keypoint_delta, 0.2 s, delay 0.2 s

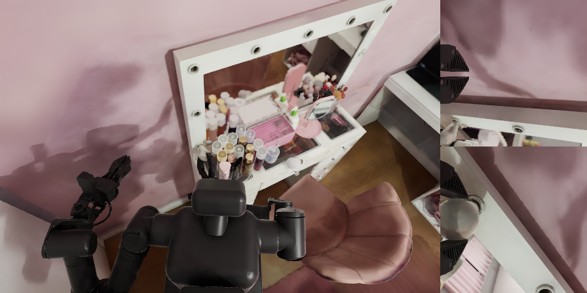R -58 1099 615, -20 -28 94, 64 -76 -9, 60. L -345 847 450, 26 27 93, 96 1 -27, 7. Camera 1225, 2 85 52, 100 -2 0

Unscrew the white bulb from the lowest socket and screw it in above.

R513489478508487498492500496 L500500500496500501504500499
